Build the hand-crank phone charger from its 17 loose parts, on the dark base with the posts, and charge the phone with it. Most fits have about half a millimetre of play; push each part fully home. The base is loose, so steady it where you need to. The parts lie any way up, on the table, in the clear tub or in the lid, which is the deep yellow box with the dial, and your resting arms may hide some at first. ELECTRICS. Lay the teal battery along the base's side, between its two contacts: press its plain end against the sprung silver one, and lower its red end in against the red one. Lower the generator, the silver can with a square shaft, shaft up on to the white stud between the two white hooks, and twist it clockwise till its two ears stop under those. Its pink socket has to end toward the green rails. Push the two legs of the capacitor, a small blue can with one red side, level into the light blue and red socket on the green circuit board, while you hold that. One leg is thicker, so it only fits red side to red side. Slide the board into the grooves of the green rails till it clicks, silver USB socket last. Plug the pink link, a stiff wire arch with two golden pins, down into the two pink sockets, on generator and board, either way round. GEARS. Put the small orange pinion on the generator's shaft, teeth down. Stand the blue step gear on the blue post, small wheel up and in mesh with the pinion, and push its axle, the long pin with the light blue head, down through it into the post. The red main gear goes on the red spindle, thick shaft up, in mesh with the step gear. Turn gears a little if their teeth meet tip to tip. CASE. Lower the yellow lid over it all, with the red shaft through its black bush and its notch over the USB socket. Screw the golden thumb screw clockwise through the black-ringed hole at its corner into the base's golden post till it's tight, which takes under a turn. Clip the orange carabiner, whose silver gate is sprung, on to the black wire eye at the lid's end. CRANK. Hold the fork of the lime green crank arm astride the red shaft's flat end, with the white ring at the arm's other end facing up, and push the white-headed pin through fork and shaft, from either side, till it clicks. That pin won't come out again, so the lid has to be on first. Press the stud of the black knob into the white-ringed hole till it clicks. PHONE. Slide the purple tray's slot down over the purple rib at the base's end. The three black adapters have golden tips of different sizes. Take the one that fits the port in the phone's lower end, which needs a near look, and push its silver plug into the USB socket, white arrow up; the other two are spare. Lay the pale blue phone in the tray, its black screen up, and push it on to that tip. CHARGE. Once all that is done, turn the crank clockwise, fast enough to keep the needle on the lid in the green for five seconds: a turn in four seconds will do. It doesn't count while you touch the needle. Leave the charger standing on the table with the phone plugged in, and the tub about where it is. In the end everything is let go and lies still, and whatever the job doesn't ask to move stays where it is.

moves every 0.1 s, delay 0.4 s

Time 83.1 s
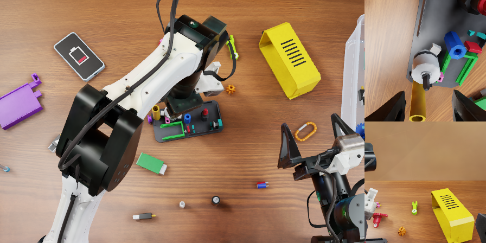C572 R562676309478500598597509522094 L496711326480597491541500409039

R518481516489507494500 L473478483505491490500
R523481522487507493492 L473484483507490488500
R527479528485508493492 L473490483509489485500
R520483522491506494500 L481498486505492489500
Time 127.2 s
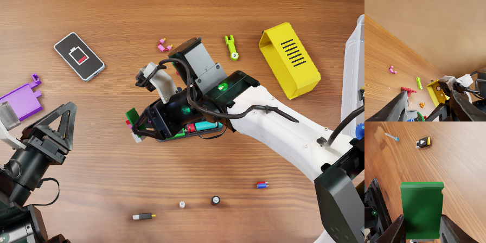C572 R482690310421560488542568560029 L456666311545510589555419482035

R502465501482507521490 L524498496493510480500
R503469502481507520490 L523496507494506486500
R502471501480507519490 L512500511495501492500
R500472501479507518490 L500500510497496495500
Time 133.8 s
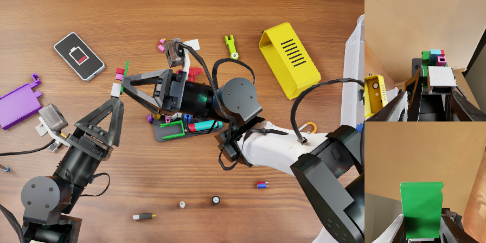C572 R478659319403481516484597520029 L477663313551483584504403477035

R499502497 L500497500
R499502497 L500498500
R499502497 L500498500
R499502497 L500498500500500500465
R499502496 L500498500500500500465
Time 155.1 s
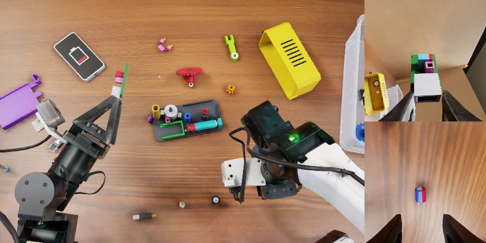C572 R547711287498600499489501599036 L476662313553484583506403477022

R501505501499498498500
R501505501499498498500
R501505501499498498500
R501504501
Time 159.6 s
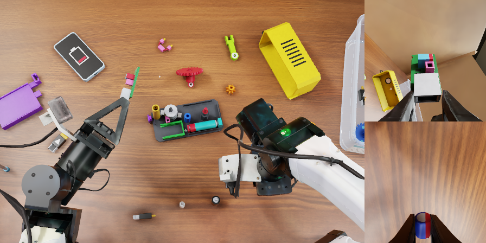C572 R547712289501600496498504600013 L480668315560487579520407470022

R489465526501532503490 L523506504518511525490
R489473524501532504490 L522508504518511525490
R490479521502532504490 L522509505518511525490
R492484517501531504490 L522509505519511525490
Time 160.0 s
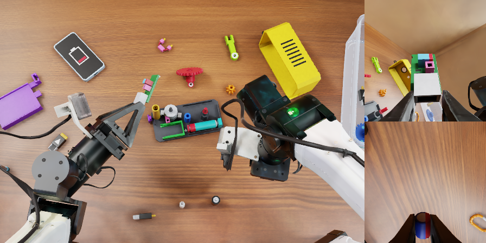C572 R544699295499600499525501597013 L486674316569496572538417459022

R492485516500531504490 L522508505519511524490
R492487516500532504490 L521508506519511524490
R491487516501532504490 L520507507519510524490
R491488516501532504490 L520507507519510524490
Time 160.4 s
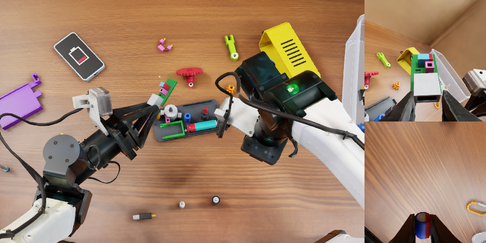C572 R542693301498600501552501586013 L492680317576505565551433446022

R492489517501532504490 L520507508520510524490
R492490518500532504490 L519508510520509524490
R492491519500532504490 L518508511520509523490
R491491520501532504490 L518507511519509523490
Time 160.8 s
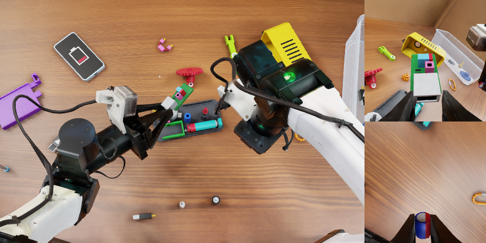C572 R540691305497600502574501568013 L498685317580517557558454433022

R491491520501532504490 L517507510519509523490
R492491520501532504490 L512502510516506516490
R492492520501532504490 L506497509512503510490
R493492520501532503490 L503496508507501505490
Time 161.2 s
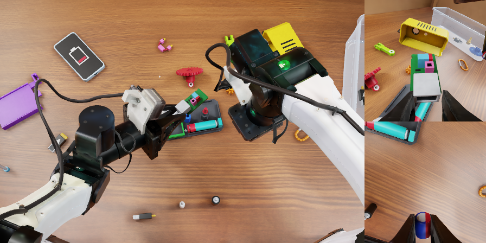C572 R538690310497600503590502544013 L504691318581529551558477422022

R493492520501532503490 L503495507505501503490
R493491520501532503490 L504494506504501501490
R493492520501532503490 L504494505503501501490
R493492520501532503490 L503496504
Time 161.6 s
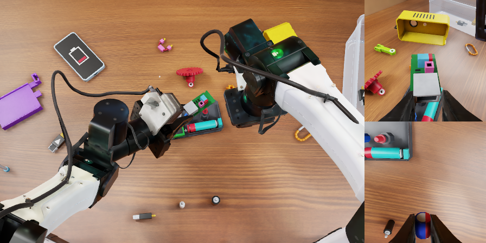C572 R535690314496600504599503517013 L507693319579536550555495417022

R494492519501532503490 L501498502
R495492519501532503490
R495492520502532502490
R495492521502532502490
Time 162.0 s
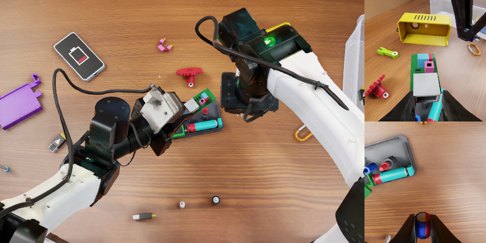C572 R532690319496600505599505488013 L508692320578535551555499416022

R495493521501532502490
R496493521501532501490
R496493521502532501490
R494493519502531501490
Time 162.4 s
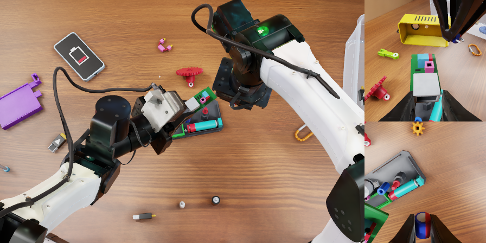C572 R530690324495600506592507461013 L508692320578535551555499416022

R492492516502530501490
R491494509502523500490
R492496504501515500490
R492496500501509499490
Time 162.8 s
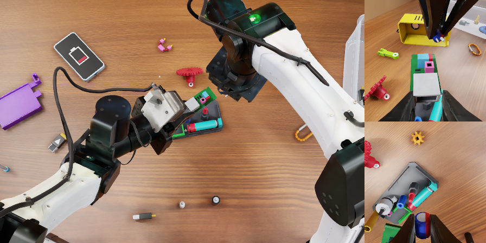C572 R527690329496600507577508436013 L508692320578535551555499416021

R493496499501506499490
R493496499501504499490
R493497499501503499490
R494497500501503499490
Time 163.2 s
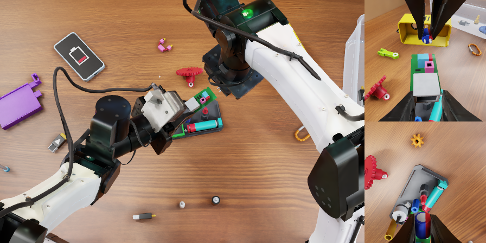C572 R525690331497600507562507422013 L508692320578535551555499416021

R497497501501503499490
R499497502501502499490
R500497503
R500497503
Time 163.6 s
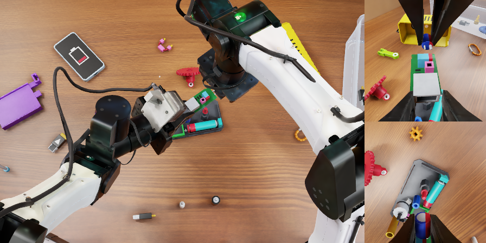C572 R523690329497600506560507420013 L508692320578535551555499416021

R500497503
R499496503
R499496503
R499497502
hold
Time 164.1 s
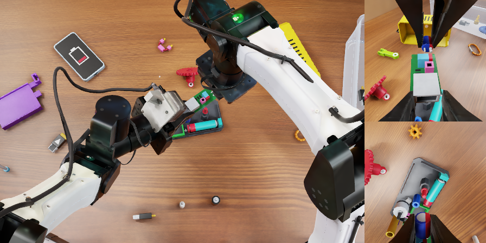C572 R522691329497600506559506420013 L508692320578535551555499416021

hold
hold
hold
R497501498498500499490
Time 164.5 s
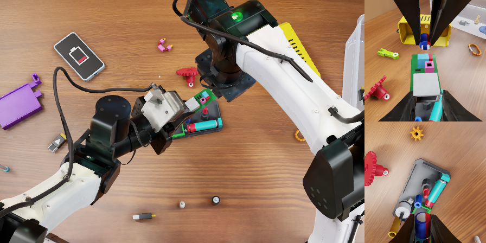C572 R522690330498600507558507419013 L508692320578535551555499416021

R495502497496500497490
R494503498496500497490
R496502500
hold
hold
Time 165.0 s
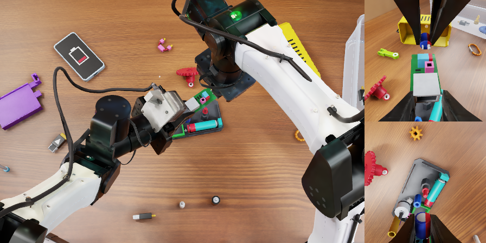C572 R522690329499600506559505419013 L508692320578535551555499416021

hold
hold
hold
hold
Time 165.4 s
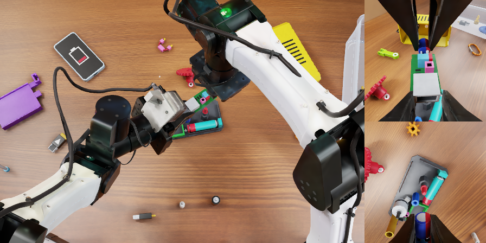C572 R520690329501600503559502419013 L508692320578535551555499416021

R500499500
R499499500
R498499500
R498500499
R498501498
R498501499
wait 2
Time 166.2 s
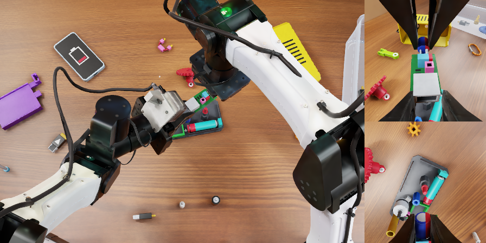C572 R520690329501600503558502419013 L508692320578535551555499416021

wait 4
R499500500501500500490
R500500500
R500501499
R501501498
R500501497
R500501497
R500501497
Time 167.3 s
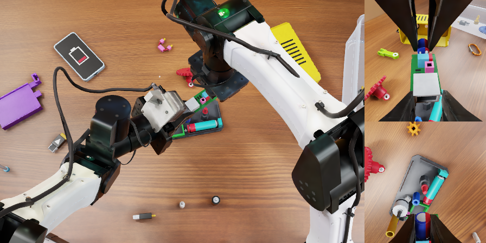C572 R520690329502600503559502419013 L508692320578535551555499416021

R500500497
R500501497
R500500498
R500499498
R500498499
R500497499 L501498501
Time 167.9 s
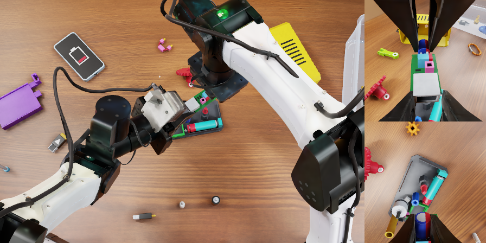C572 R520691328503600503558501419013 L508692320578536551555499416021

R500497499 L501498501
R500497499 L501498501
R500497499
R500498500
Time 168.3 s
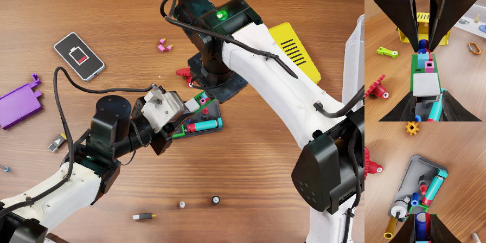C572 R520691328503600503558501419013 L508692320578536551555499416021

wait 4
R498500498
R496501498501500499490
R494501496500500499490 L500499500
R494501494499499500490 L500498500
R495501496 L500498500501500500490
R493502494498499501490 L501496501
R491502493498498502490 L502494502502500499490
